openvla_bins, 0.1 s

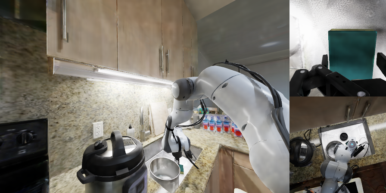R 262 570 736, 8 99 14, -29 16 -94, 75. Camera 436, -2 -100 1

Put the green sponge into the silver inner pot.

128 128 128 128 128 128 255
